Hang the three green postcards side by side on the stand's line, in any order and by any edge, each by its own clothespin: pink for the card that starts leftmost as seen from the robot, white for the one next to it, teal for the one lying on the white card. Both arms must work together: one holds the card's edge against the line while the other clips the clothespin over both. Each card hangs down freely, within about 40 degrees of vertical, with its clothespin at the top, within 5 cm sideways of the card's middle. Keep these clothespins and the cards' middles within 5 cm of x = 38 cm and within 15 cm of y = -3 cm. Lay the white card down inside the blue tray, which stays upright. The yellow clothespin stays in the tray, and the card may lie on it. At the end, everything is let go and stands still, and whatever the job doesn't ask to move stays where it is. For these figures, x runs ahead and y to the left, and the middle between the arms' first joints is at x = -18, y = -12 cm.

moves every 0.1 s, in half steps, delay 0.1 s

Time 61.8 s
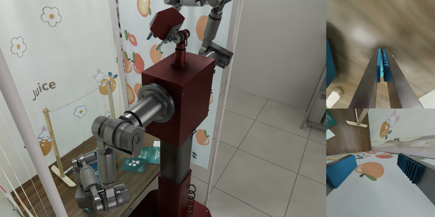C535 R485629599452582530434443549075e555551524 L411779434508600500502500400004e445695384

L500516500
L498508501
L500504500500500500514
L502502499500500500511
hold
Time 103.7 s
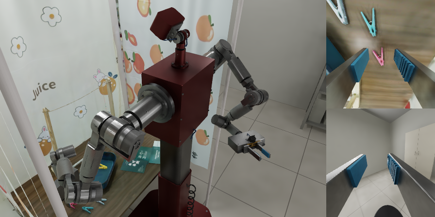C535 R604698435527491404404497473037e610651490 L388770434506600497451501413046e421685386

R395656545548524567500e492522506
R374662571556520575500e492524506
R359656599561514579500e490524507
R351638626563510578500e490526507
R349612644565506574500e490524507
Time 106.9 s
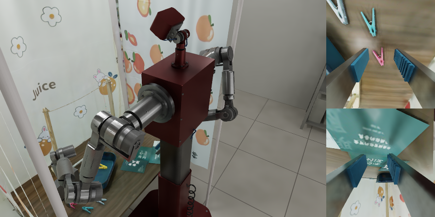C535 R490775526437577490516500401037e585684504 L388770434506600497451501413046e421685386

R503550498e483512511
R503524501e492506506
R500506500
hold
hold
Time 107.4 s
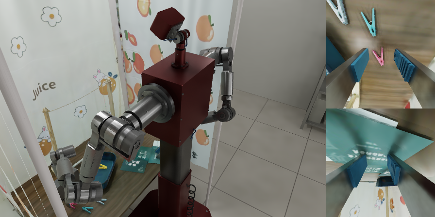C535 R490782526436576490515500401037e583685505 L388770434506600497451501413046e421685386

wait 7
R512504504503494491500
R524504508505490482500
R521504505505490482500
R522508507505490482500e507510522
R524506508505488479500e513514533
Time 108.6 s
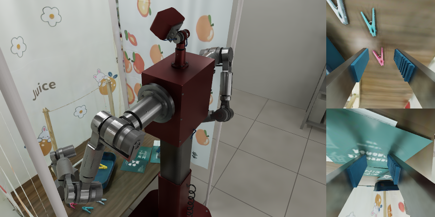C535 R492782527446583488521500402037e581686505 L388770434506600497451501413046e421685386

R526504509508486483500
R528506510506488481500
R530506509505488479500
R526504509505490482500e509516538
R527504508505490482500e513518547
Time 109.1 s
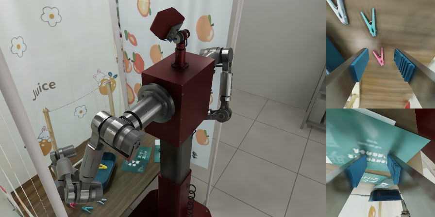C535 R498782528461591488531500405037e581688510 L388770434506600497451501413046e421685386

R534504511507486478500
R528504510506488481500
R516502506503494491500e502508525
R508500502e509506520
R508502502
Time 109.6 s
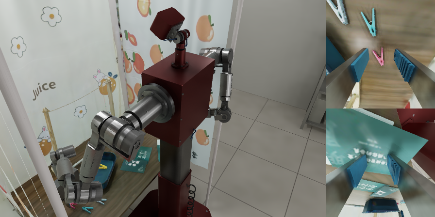C535 R502783530472595489538500407037e581691517 L388770434506600497451501413046e421685386

R506502501
R504482499
R504462499
R502446499e517502518
R499438498e518504526
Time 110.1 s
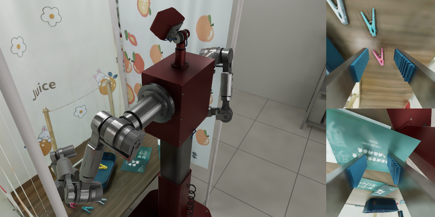C535 R504776530474596489538500407037e583691517 L388770434506600497451501413046e421685386

R503466501
R501494502
R500506500
R499506498
R500500500
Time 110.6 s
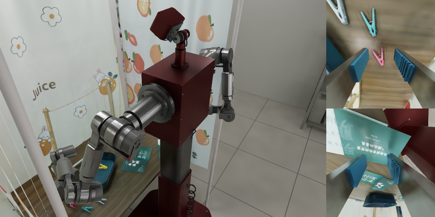C535 R504772530474596489539500408037e585691520 L388770434506600497451501413046e421685386

R500500500
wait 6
R501502497498502501500e503498498
R500504493497512502500e510494493
R500508490493524507500e521490488
R505512482488534511500e534482482
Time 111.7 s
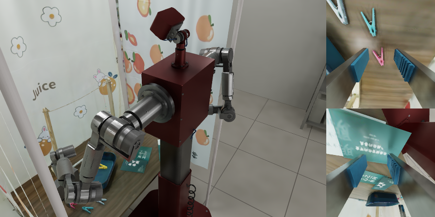C535 R503773529470595489530498405037e588690518 L388770434506600497451501413046e421685386

R510512479485542513500e540476477
R513510477483548514500e545470474
R517508476480554514500e549466472
R521502478477556516500e549460472
R526494482475556517500e550456471
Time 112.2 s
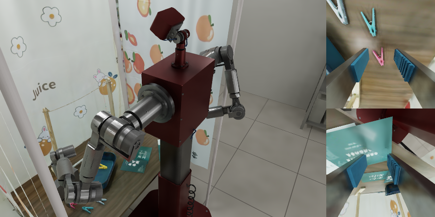C535 R506775523452587491484481403037e599682512 L388770434506600497451501413046e421685386

R530490484475554517500e547454473
R533486485477550516500e544452475
R534480489476546514500e539454479
R530478491479540515500e534458482
R527480494482534512500e527464486
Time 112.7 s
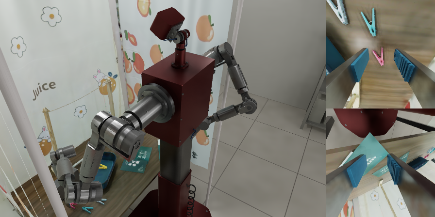C535 R514770521437578498448456427037e609671506 L388770434506600497451501413046e421685386

R523484494488524508500e520472491
R513490498493514505500e511484495
R506496498e503494498
hold
hold
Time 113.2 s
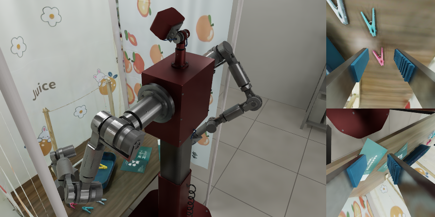C535 R517768520434575500442449436037e612666504 L388770434506600497451501413046e421685386

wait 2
R499504498498502501500e499502503
R497508492492510506500e494504499
R494514485484520508500e489504491
R492518481477532513500e481506486
R494520480472540516500e476508483
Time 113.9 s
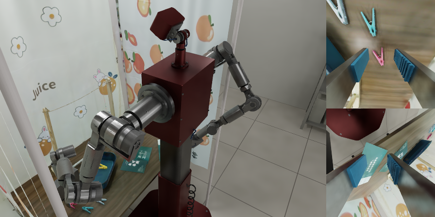C535 R517771517430571502437440451037e610667503 L388770434506600497451501413046e421685386

R499520481469546519500e475508481
R504516485472548519500e471506479
R514514488472552519500e471506479
R520512491472552516500e472506480
R525508495477546513500e473504482
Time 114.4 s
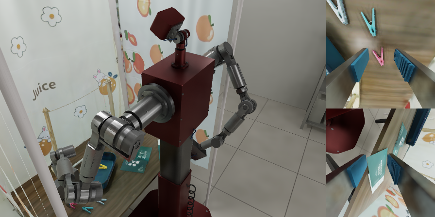C535 R520776513423562518437422500037e604668498 L388770434506600497451501413046e421685386

R525504498482540512500e477502484
R522502497487530509500e482502488
R514500500493518505500e491502494
R506500501497506502500e496500498
hold
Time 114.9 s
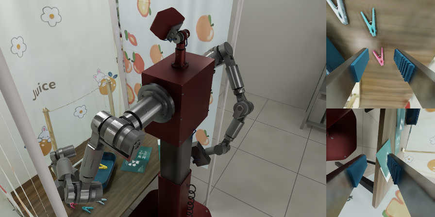C535 R525776513425559530445419522037e600669495 L388770434506600497451501413046e421685386

hold
hold
hold
R489506502
R480512506
R476514507501498502500
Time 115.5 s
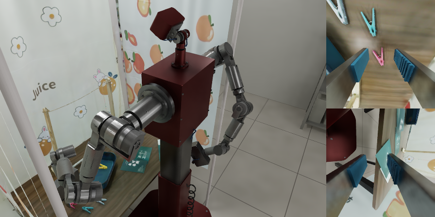C535 R522777513425559529445419522037e599670496 L388770434506600497451501413046e421685386

R477516506
R477516509
R483512507e498516518
R483512507e500516522
R481514508499498498500
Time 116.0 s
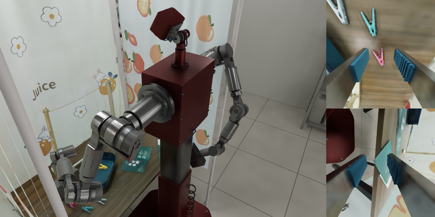C535 R517781515424558529446419522037e595675499 L388770434506600497451501413046e421685386

R477516509
R477516506
R477514509
R483510507501498502500e494518519
R492506503501498502476e501510516
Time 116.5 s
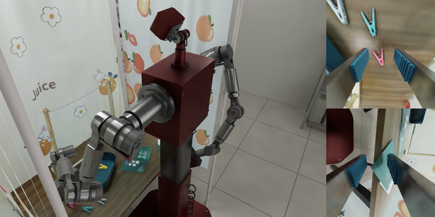C535 R512785516424559528445419521037e592679501 L388770434506600497451501413046e421685386

R499502503500500500476
R498500501500500500491
hold
hold
hold
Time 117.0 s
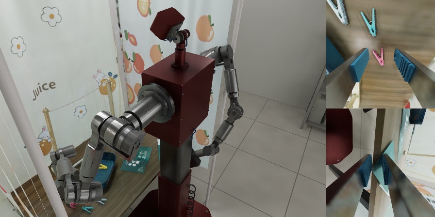C535 R511785517423558528445419520017e593679502 L388770434506600497451501413046e421685386

R500494500500500500504
R500490500
R501480497499500498490
R499470498499500498494
R497460499500500500494e532474490
R494452502e535470491
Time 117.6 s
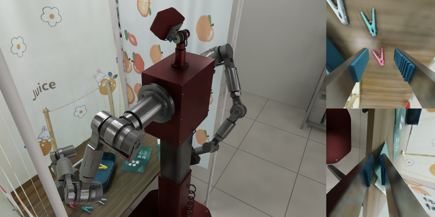C535 R510778517424558528445419519009e596675499 L388770434506600497451501413046e421685386

R486442505
R483438507
R480434506497500499494
R479432505499500498495
R488460503
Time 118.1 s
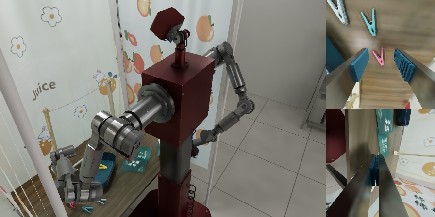C535 R506762519424559527445419520001e601666494 L388770434506600497451501413046e421685386

R497490499e506496501
Re507504507
hold
hold
hold
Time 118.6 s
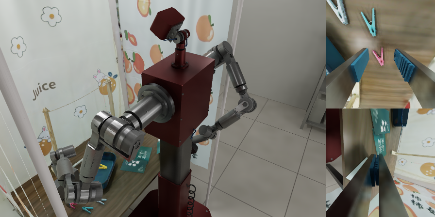C535 R505760519424559527444419520001e602664492 L388770434506600497451501413046e421685386

hold
hold
R484498501498500504499e500510507
R443488502492496513499e492530520
R391470504485490525499e480554535
R351452502481482532499e467576554
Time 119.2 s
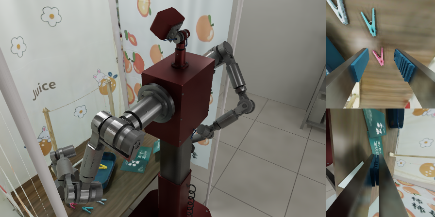C535 R494758519418553521452416525001e598670497 L388770434506600497451501413046e421685386

R326432497478476535499e452588572
R322418491476470533499e437590584
R333406486478466527499e424584595
R353404484481464522499e419570601
R373410480490462514499e412560609
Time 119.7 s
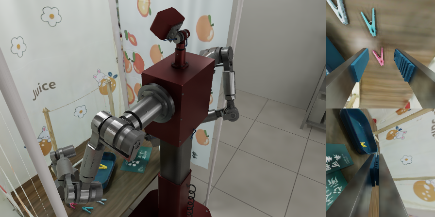C535 R451737515406531487467411532001e584689517 L388770434506600497451501413046e421685386

R401422486493466507499e416542601
R430442490499472503499e429524585
R453458496500480500499e446512563
R474476498502488499499e468506539
R490490500e489502515
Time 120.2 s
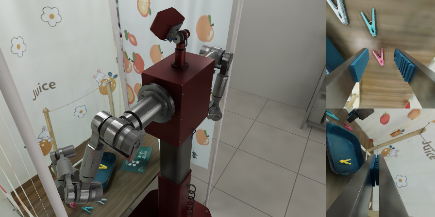C535 R433723513410527466463412528001e568697536 L388770434506600497451501413046e421685386

hold
hold
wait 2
R493498497e494500499
R476488490493498497499e475500505
R453474481486496497499e446498517
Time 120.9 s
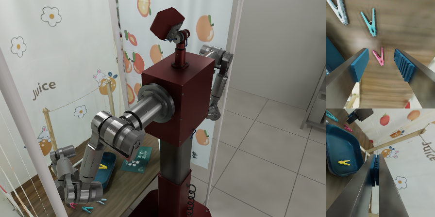C535 R431721512411527465462412529001e562697539 L388770434506600497451501413046e421685386

R433462476482494495499e423494529
R418452471482492491499e401486536
R406442469480490489499e384472540
R403432472482492488499e377458540
R404424476484494484499e377444540
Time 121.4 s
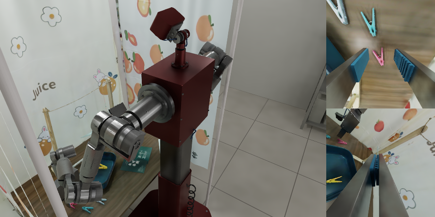C535 R410709505416528454451424542001e539690547 L388770434506600497451501413046e421685386

R408422483489496481499e379428536
R413420494492502481499e389418532
R421418501493506483499e402412526
R431420509497508485499e416410519
R441424513498510487499e431416513
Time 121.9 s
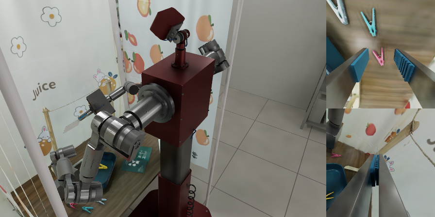C535 R388689504420539453440437550001e512672554 L388770434506600497451501413046e421685386

R454434514500510490499e448426506
R466448514500508493499e465444502
R481468508499506496499e479466502
R494488502e494488502
R498498501
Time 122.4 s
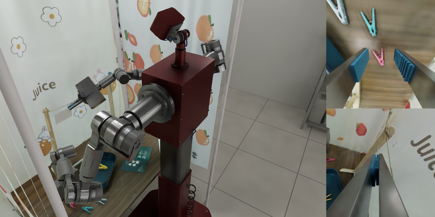C535 R380678506420543458440442555001e502658556 L388770434506600497451501413046e421685386

hold
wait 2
R495500503e497492502
R482494512500498500499e487470506
R470484523e478454507
R473480524e483460504
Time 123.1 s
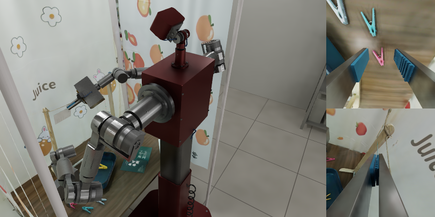C535 R377677509421544458439442554001e500655557 L388770434506600497451501413046e421685386

R488488511e492482503
R498496501
hold
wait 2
L501504497497502502500e503502501
L504512488492508510500e514508493
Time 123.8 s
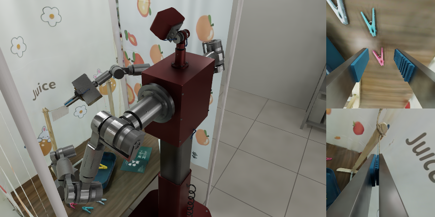C535 R376676510421543458439442554001e499651557 L388770434506600497450500413046e423686384

L511518478491514518500e529516478
L520520476492518524500e542520466
L527516486495522528500e550522463
L532508497498522528500e551520465
L536500507501520523500e547514466
